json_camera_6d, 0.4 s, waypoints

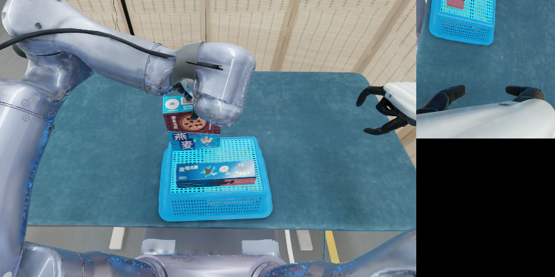R 369 -52 543, -45 29 84, -8 -96 28, 58, tips -6 90 124, -17 137 142, -21 81 86, -34 82 69, -52 82 66. L -38 -72 570, -4 68 74, -8 -74 67, 51, tips -6 89 124, 8 132 145, 16 75 90, 28 82 72, 46 81 66. Camera 704, 0 -58 -82
{"right": {"position": [0.369, -0.052, 0.543], "rotation": [-0.887, -0.057, -0.458, -0.085, -0.955, 0.284], "gripper": 0.058, "thumb": [-0.006, 0.090, 0.124], "index": [-0.017, 0.137, 0.142], "middle": [-0.021, 0.081, 0.086], "ring": [-0.034, 0.082, 0.069], "little": [-0.052, 0.082, 0.066]}, "left": {"position": [-0.038, -0.072, 0.570], "rotation": [-0.996, 0.027, -0.082, -0.076, -0.737, 0.672], "gripper": 0.051, "thumb": [-0.006, 0.089, 0.124], "index": [0.008, 0.132, 0.145], "middle": [0.016, 0.075, 0.090], "ring": [0.028, 0.082, 0.072], "little": [0.046, 0.081, 0.066]}}

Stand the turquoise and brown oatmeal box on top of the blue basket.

{"right": {"position": [0.369, -0.052, 0.543], "rotation": [-0.888, -0.056, -0.457, -0.085, -0.955, 0.283], "gripper": 0.065, "thumb": [-0.006, 0.090, 0.124], "index": [-0.017, 0.137, 0.142], "middle": [-0.021, 0.081, 0.086], "ring": [-0.034, 0.082, 0.069], "little": [-0.052, 0.082, 0.066]}, "left": {"position": [0.008, -0.059, 0.571], "rotation": [-0.997, -0.009, -0.081, -0.050, -0.723, 0.689], "gripper": 0.001, "thumb": [-0.006, 0.089, 0.124], "index": [0.008, 0.132, 0.145], "middle": [0.016, 0.075, 0.090], "ring": [0.028, 0.082, 0.072], "little": [0.046, 0.081, 0.066]}}
